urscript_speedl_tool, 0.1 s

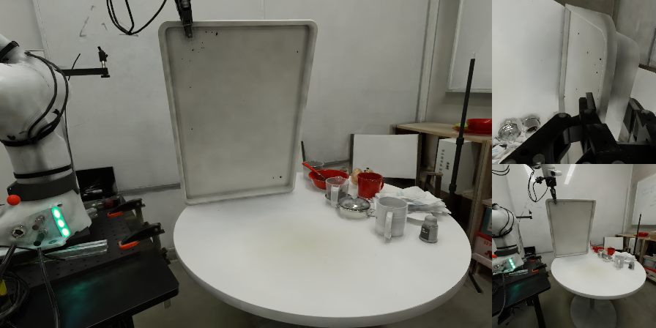R -149 -128 855, 1 90 44, -27 -42 87, 30. Camera 459, -2 28 96, 100 5 0

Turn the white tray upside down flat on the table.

speedl(in_tool([0.001, -0.026, -0.005, -0.03, 0.01, 0.00]), a=5)
rq_move(254)
